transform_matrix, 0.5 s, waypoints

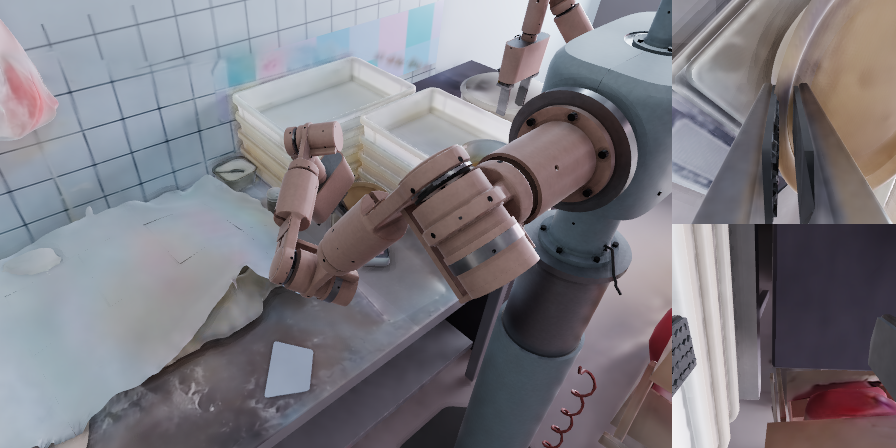R 428 -407 252, 1 1 -100, 4 -100 -1, 82. L 498 132 102, 9 -48 -87, 15 -86 49, 5. Camera -238 761 898, 59 -48 -65, -63 -77 0
right matrix: 0.999 0.039 0.012 0.428 0.039 -0.999 0.015 -0.407 0.012 -0.014 -1.000 0.252; gripper: 0.082
left matrix: 0.985 0.146 0.088 0.498 0.171 -0.859 -0.482 0.132 0.005 0.490 -0.872 0.102; gripper: 0.005

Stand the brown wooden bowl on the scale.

right matrix: 0.999 0.040 0.012 0.428 0.039 -0.999 0.015 -0.407 0.013 -0.015 -1.000 0.252
left matrix: 0.985 0.147 0.088 0.498 0.171 -0.861 -0.480 0.133 0.005 0.487 -0.873 0.097; gripper: 0.000
